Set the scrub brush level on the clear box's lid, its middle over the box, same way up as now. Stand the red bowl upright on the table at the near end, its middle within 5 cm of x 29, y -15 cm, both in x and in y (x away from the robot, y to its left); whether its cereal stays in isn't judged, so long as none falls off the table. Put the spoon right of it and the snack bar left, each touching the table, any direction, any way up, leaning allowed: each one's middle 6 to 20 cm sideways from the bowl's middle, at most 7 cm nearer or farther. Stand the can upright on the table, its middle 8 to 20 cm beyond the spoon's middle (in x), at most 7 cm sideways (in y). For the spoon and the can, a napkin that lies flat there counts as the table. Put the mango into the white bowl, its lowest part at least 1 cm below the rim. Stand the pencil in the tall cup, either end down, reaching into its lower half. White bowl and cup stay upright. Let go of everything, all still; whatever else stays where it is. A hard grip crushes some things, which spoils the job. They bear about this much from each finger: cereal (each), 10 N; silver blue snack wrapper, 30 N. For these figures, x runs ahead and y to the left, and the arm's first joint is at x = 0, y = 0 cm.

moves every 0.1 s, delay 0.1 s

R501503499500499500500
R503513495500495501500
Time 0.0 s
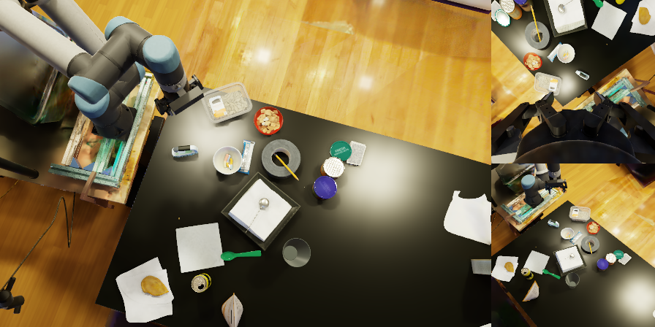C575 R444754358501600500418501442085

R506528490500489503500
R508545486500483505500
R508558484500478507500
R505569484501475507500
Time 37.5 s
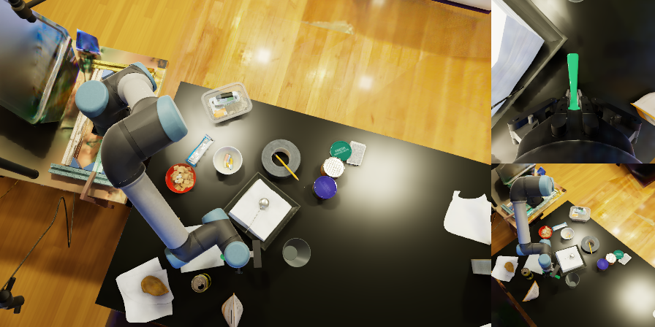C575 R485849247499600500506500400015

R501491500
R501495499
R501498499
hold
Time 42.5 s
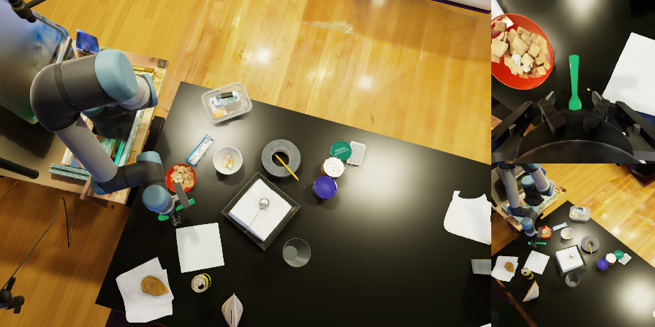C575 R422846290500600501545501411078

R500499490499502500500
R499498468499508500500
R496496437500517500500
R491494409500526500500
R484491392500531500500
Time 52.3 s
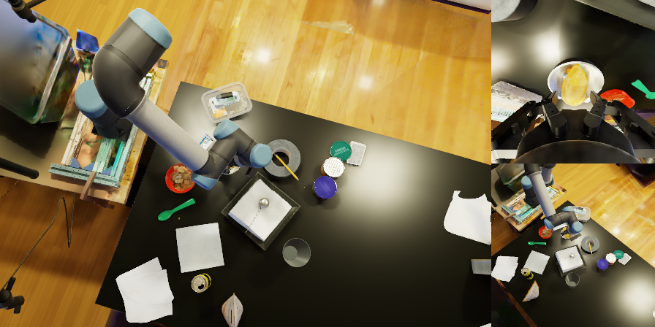C575 R472834340455586524452500412070

R509483495
R509484496
R506488497
R504494499
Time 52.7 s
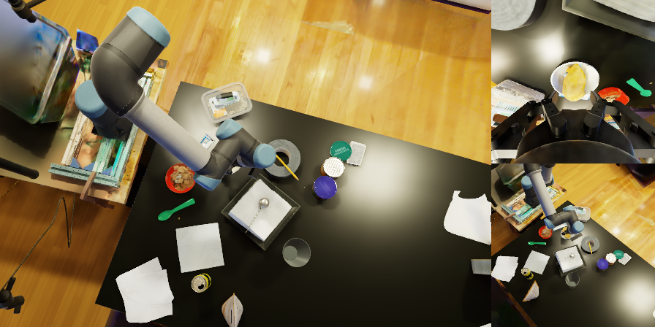C575 R474830339455586524452500412070

R502496499
R502497499
R502497499
R502497499
R501497500
hold
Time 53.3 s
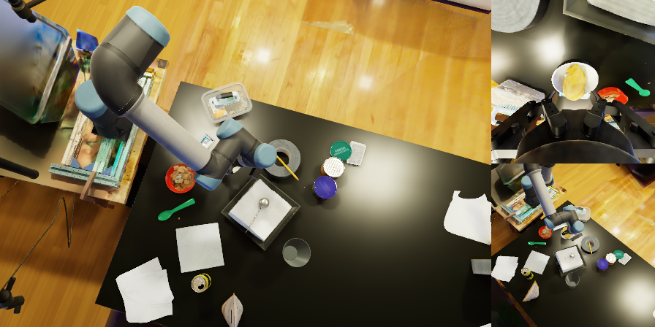C575 R474829339455586524452500412070

hold
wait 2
R505500498
R516497494499503499500
R533495487498506498500
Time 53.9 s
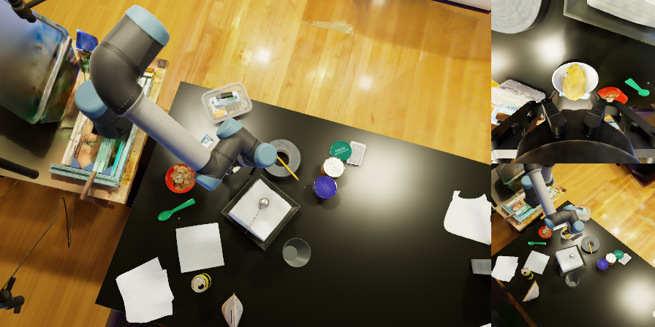C575 R476828338456587524452500412070

R548492481497510497500
R561490476496512497500
R569488474496515497500
R575486473496516497500
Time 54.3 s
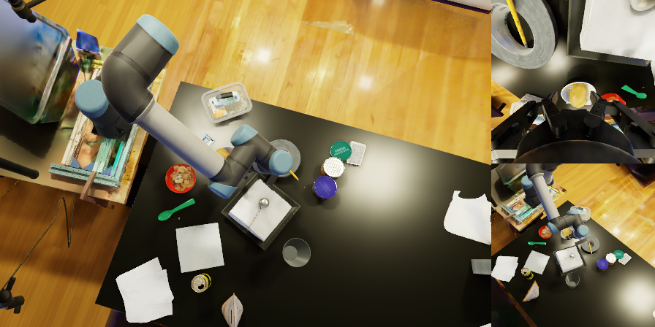C575 R493824331462589525442498419070

R576486473496517496500
R574485475496517496500
R569486478497517496500
R563486482498516497500
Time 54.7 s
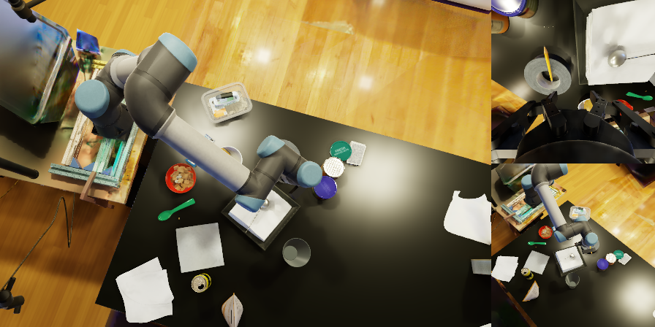C575 R520818321473592527426498433070

R555488485499514497500
R544490489499511498500
R532494492500509499500
R519498496500506499500
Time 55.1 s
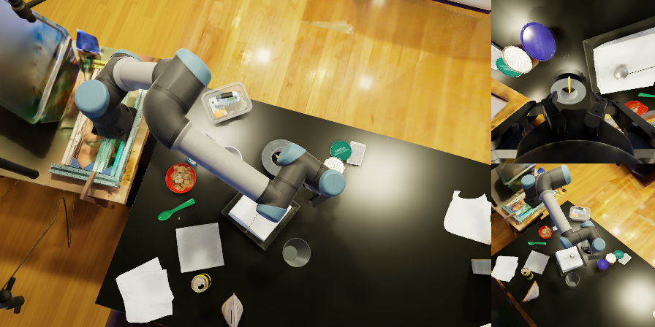C575 R539812316481594529416500446070

R509502499
R502504500
R500504500
R499504500
